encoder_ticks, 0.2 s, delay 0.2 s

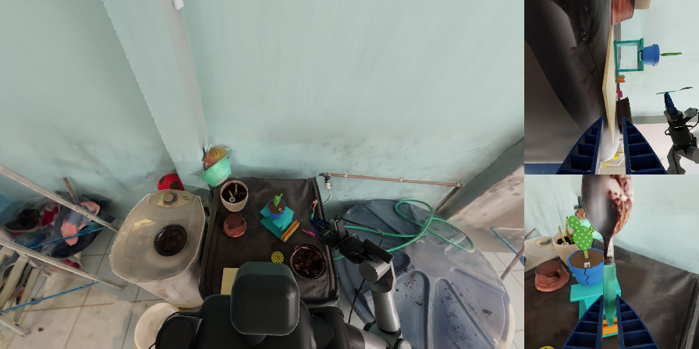R joints 2 -51 -37 -130 -96 59 -113, 412 -247 239, 75 61 -24, 63 -78 -1, 13. L joints 70 21 -16 -115 -24 -58 -12, 102 131 3, 90 -44 -1, -1 -3 100, 20. Camera -51 -15 1063, 67 0 -75, 2 -100 1
2067,1470,1631,574,954,2720,767,13,2849,2285,1863,743,1778,1393,1909,20

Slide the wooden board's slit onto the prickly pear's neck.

2067,1470,1630,572,956,2721,767,0,2823,2262,1844,758,1765,1398,1923,20
